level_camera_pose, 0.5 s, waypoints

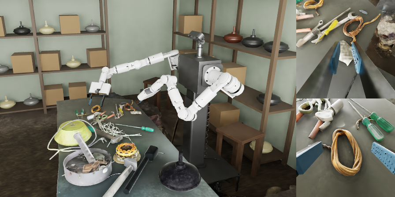R -410 774 1992, -18 69 -70, -97 -3 22, 91. L -70 723 1909, -56 69 47, 64 -1 77, 20. Camera 821, 0 34 94, 100 0 0
R398693748482569430403497522091 L482681727444569547564499577020

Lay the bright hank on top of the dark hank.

R398701747482569430403498524092 L482680727444568547564499577020
